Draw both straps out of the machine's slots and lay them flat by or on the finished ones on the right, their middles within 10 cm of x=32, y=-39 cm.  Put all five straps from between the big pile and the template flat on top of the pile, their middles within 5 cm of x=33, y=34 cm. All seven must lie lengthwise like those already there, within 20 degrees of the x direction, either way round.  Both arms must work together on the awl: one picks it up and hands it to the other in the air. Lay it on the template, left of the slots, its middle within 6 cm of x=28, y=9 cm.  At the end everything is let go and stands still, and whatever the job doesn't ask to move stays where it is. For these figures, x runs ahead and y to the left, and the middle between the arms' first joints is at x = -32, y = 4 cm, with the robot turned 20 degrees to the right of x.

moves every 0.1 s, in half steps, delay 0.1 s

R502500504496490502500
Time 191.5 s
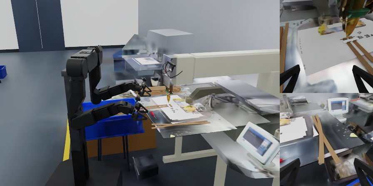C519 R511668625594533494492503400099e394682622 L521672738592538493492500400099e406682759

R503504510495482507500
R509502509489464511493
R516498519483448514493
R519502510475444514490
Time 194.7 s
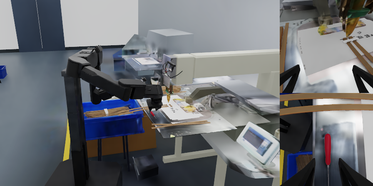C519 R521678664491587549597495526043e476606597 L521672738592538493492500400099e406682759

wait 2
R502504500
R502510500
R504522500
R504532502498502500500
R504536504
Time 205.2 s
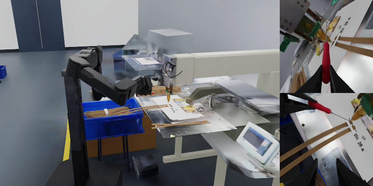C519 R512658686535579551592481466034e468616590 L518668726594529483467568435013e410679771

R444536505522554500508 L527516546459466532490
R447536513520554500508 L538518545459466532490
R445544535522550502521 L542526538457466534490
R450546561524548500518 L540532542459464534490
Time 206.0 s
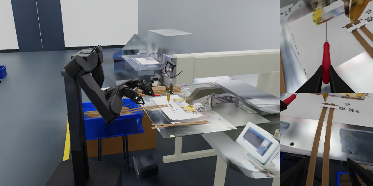C519 R500674694570566527538498407076e457654609 L529678740575566495486508401013e422682750

R491520511504512502500 L523538510483490514490e522496502
R499506510 L519530506493496507490e513496513
R498500504 L509522505
L507512509
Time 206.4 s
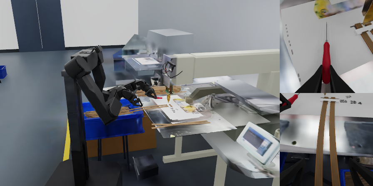C519 R499677695571566524532499405079e454659614 L532684740570571492489499401013e426682748

L505506512
L503506512
L503504512
L501502512e500498522
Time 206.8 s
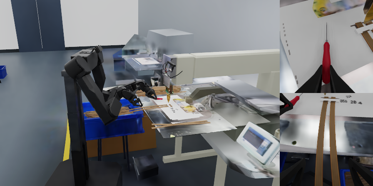C519 R499677695571566524532499405079e454659614 L533685739571570492489499401013e426682748

L501502512e500498520
L501500514
L501502514500498500522
L501502514500498500522
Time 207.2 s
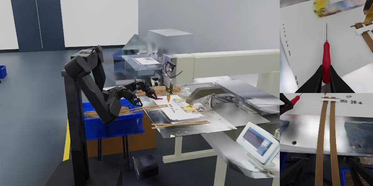C519 R499677695571566524532499405079e454659614 L533685740571570492489500401016e426682750

L501502508500500500517
L501500506
hold
hold
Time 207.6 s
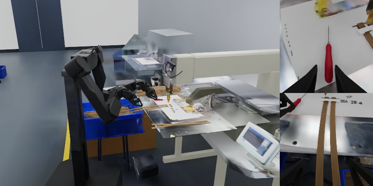C519 R499677695571566524532500405079e454659614 L533685741571570492489500401033e426681750

hold
L496494502
L494486503
L488466505
L484446506
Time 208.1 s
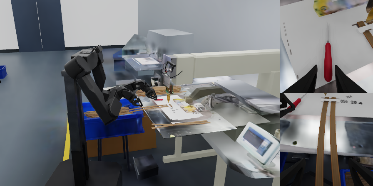C519 R499677695571566524532500405079e454659614 L531684740569572492489499401033e426681751

L490438523501492492500
L496444539501488492500
L509460569501480494500e513494527
L523468592501472492500e519490532
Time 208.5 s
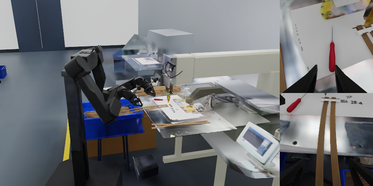C519 R499677695571566524532500405079e454659614 L530677747570571497497499400033e427681752

L528480606503470494500
L530494604502468496500
L535506593502472498508
L538508583502476498508
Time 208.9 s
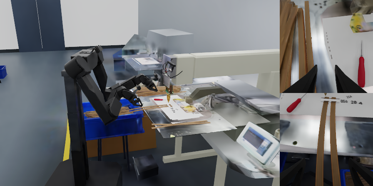C519 R499677695571566524532500405079e454659614 L536674766573567512517498401036e431679757

L540512564502480500515
L541514548502484500512
L533512531502490500511
L522510522500492502506
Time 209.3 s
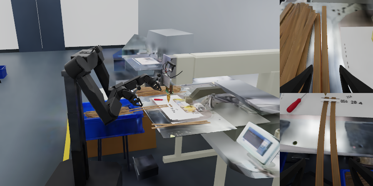C519 R499677695571566524532500405079e454659614 L544677776572566519527499404052e437677758

L510504517
L505498510
L501494508
L501494508
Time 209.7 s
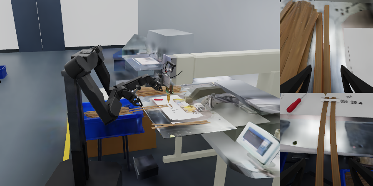C519 R499677695571566524532500405079e454659614 L545678777571567521529499404055e439676758

L501494506
L500496502
L500496502
hold
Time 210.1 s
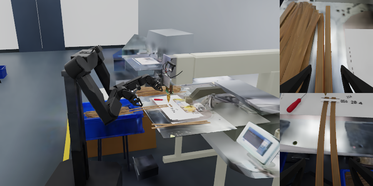C519 R499677695571566524532500405079e454659614 L545677778571567521530499405055e439676758

hold
R500508500 L500504500499500506500
R500516498 L500510500497500512500
R499534494 L502520500494500519500
R499548490 L500532498492500523500
R499552488496504504500 L500536498496500517500
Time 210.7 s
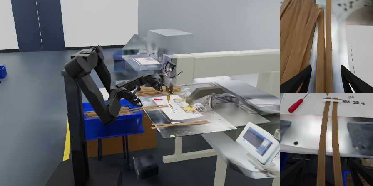C519 R499680697571565526534501406079e452660614 L545680778563575519530499405055e442675759

R501550486496504504500 L500536498497500510500
R501538488 L498532496499500506500
R501530486 L498524496
R501518490 L498520496
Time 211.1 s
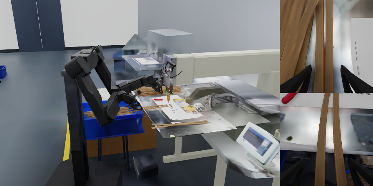C519 R499686696571566525533501406079e449663615 L545684778560577519531499405055e443674759

R501514488 L496522496
R501510488 L495522494
R501510488 L495522494
R499510490498502500494 L493522495
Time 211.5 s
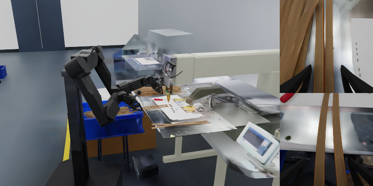C519 R499687696571566525533501406079e449663615 L546685778561577519531499405055e443674759

R499510490498502500494 L493522495
R499510490496502500489 L493520495
R501506492498502500489 L491518493
R501502494498500498489 L491516493
